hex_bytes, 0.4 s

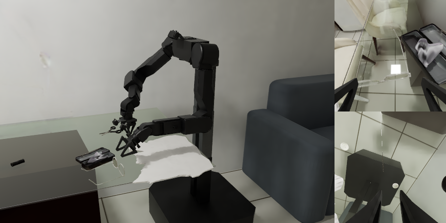R -236 770 1741, 2 100 -2, -67 3 75, 27. L -233 715 1377, -74 55 -40, -38 15 91, 99. Base. Camera 805, 0 34 94, 100 0 0

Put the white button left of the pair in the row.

7F08248757F88037FEB6D800800800800800800024800800800
